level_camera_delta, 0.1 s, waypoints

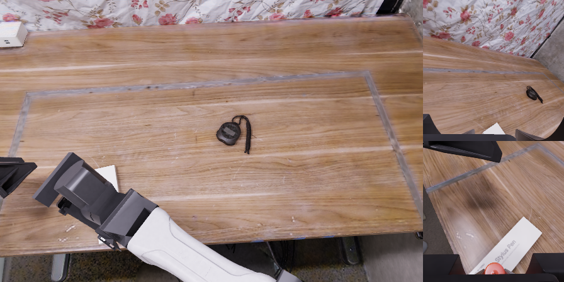R -239 650 193, -63 70 35, 47 -2 88, 24. L -387 591 269, 53 21 82, 80 -45 -40, 56. Camera 760, 0 88 48, 100 0 0

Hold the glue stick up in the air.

R498505502499500499489 L500500499499501500499
